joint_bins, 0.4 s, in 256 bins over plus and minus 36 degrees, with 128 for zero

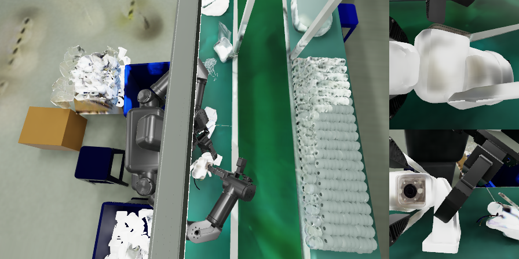R joints 75 -131 -82 -102 -58 68 89, 332 -144 612, -61 47 -64, 68 -10 -73, 64. L joints 69 143 64 -144 40 43 1, 335 -73 539, 33 -65 -68, -62 39 -68, 62. Camera 221 -245 1792, 2 28 -96, 100 -6 0

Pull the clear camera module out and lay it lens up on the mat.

125 129 135 125 113 122 113 166 128 128 128 128 128 128 128 56
